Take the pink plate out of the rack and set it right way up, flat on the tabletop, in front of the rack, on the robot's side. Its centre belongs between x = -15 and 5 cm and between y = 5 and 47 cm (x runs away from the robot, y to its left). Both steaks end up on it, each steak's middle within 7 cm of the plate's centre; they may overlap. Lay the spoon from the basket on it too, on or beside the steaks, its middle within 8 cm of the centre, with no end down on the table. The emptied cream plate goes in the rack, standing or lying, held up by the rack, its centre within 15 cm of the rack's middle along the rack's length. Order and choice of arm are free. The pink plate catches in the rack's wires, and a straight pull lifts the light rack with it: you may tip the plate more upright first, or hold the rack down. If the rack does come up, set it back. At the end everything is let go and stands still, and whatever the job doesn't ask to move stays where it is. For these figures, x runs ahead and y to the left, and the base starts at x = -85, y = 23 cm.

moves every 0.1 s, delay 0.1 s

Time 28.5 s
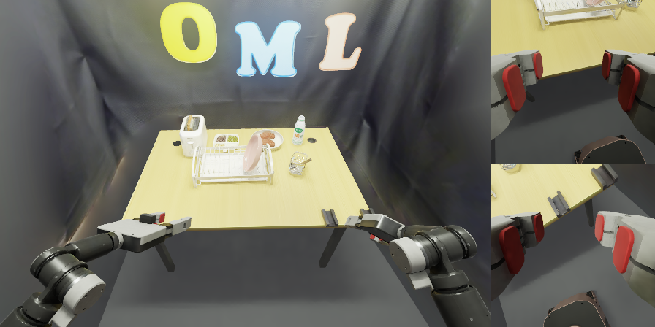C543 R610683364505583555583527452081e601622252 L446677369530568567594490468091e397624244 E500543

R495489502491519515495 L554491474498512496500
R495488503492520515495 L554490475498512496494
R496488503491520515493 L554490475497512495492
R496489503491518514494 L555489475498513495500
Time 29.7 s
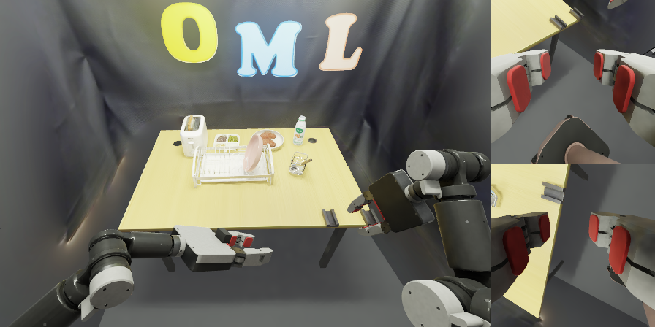C543 R605674366490594534526535410063e598603280 L519664335573562529557468425068e408620260 E500543

R502502497 L555490474497512496500
R501502498 L544491481498510497500
R501501499 L535494484498508497500
L517497492499504498500e513496502
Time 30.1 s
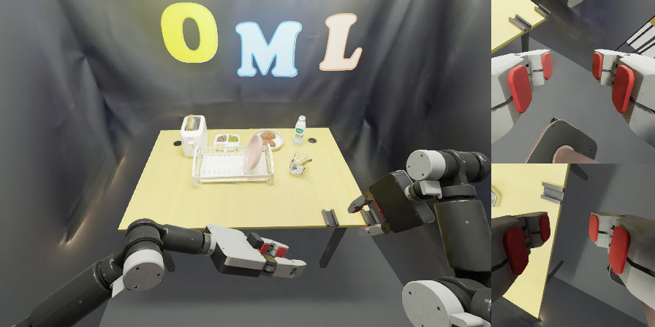C543 R605674366490594534526535410061e598603280 L541660325580558514542462417064e417616268 E500543

L503499498e506500497
hold
hold
hold
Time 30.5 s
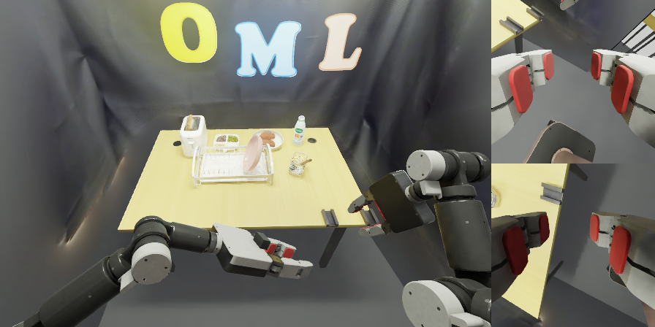C543 R605674366490594533526535410064e598603280 L543660324581557512539461417061e420615268 E500543

hold
B505500501
B510500502
B515500503
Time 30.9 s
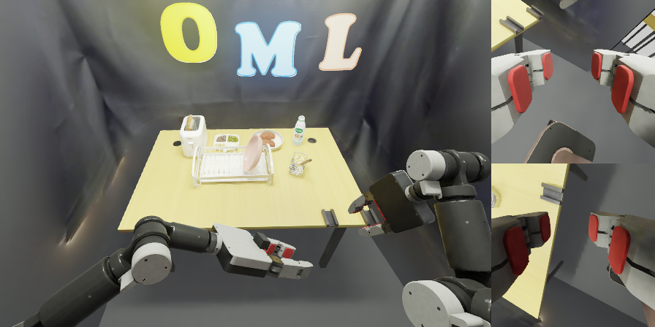C543 R605674366490594533526535410061e598603281 L543660324581557512539461417062e420615269 E500543

B518500504
B519500504
B519500504
B519500504
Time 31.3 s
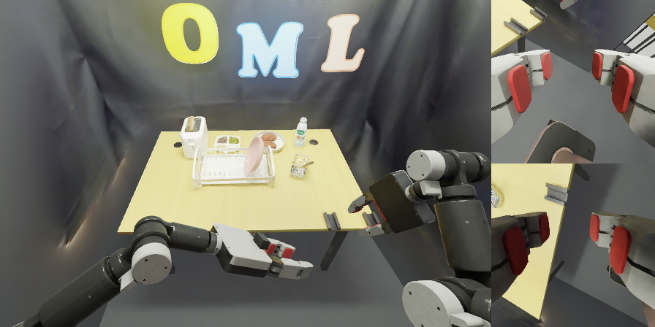C542 R598679373490594533526535410063e591608287 L536665331581557512539461417064e413620275 E500543

B519499505
B519499505
B519499504
B519499504
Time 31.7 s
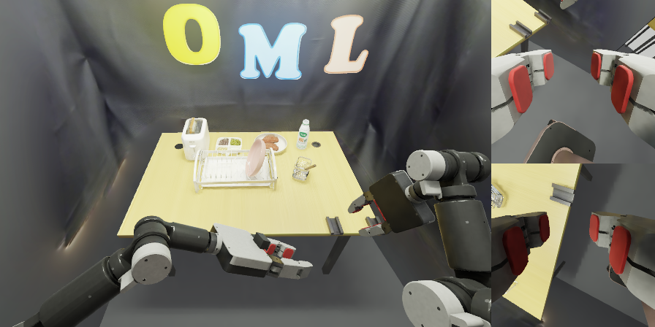C542 R596675371490594533526535410064e589604284 L534661329581557511539461416061e410616273 E500543

B519499504
B519499505
B519500505
B519500504
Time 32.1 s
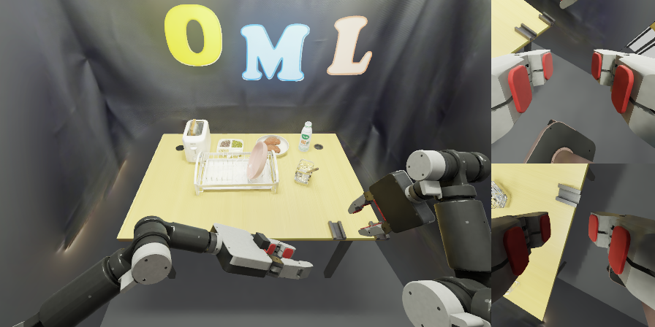C542 R597676368490594533526535410061e590605282 L535662326581557511539461416062e411617270 E500543

B519500504
B519500504
B519500505
B519500505
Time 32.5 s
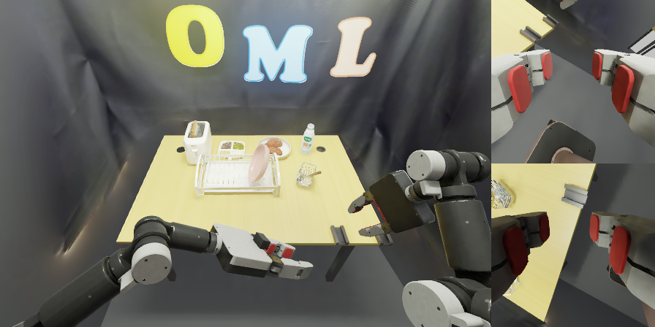C542 R600676368490594533526535410063e593605282 L538662327581557511539461416064e414617271 E500543

B519500505
B519500504
B519500504
B519500504
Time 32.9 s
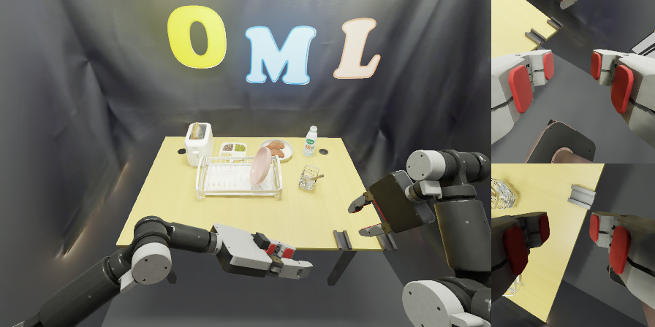C542 R604676370490594533526535410064e597605284 L542662328581557512539461417062e419617272 E500543

B519500504
B519500505
B519500505
B519501504
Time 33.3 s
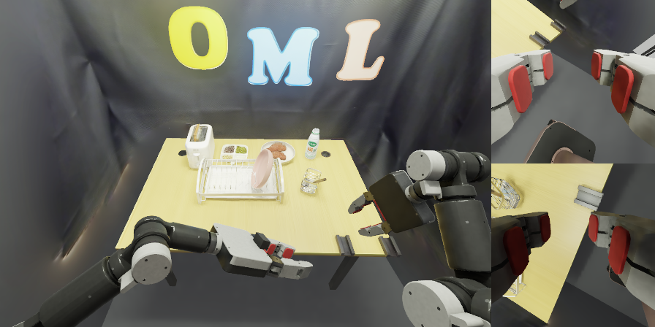C543 R602677367490594533528535410061e596606281 L540663325581557513540461417061e418618267 E500543

B519501504
B519501504
B519501505
B519500505
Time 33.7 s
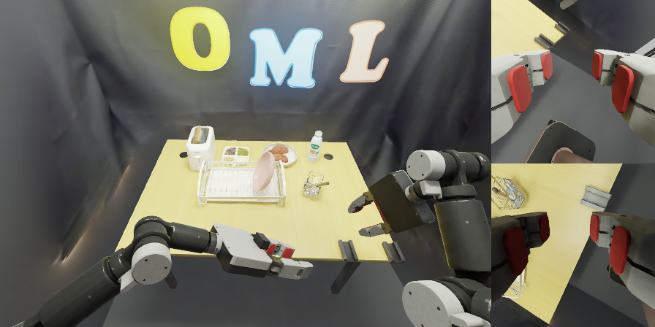C542 R598672366491594533526535410063e590601280 L535658325581557511539461416064e412613269 E500543

B519500505
B519500504
B519500504
B519501504
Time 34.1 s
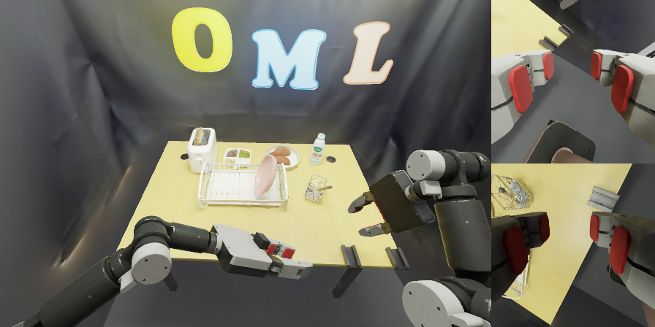C543 R597674368490594533527535410064e591603282 L535660326581557512539461417062e412615270 E500543

B519501504
B519501504
B519501505
B519500505
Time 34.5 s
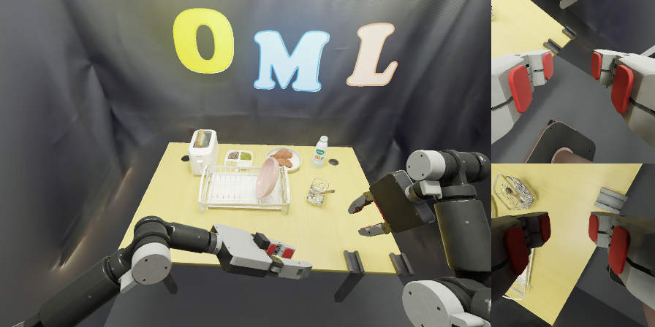C542 R595680370490594533526535410061e588609284 L533666328581557512539461417061e410620272 E500543

B519500505
B519500504
B519500504
B519501504
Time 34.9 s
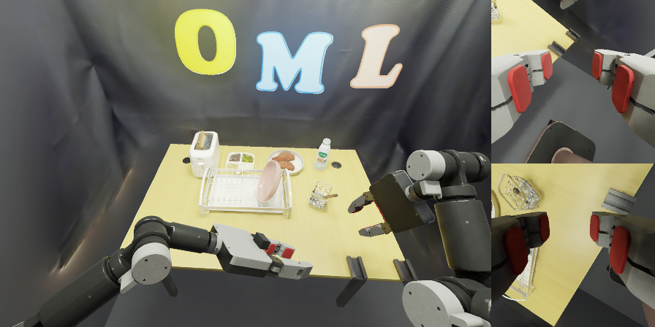C542 R599675371490594533527535410063e593604284 L538661328581557513540461417064e415616270 E500543

B519501504
B519501504
B519501505
B519500505
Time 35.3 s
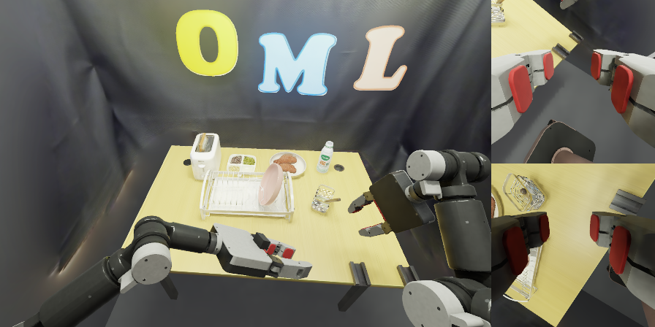C543 R596676367490594533526535410064e589605281 L534662325581557512539461417062e410617269 E500543

B519500505
B519500504
B519500504
B519501504
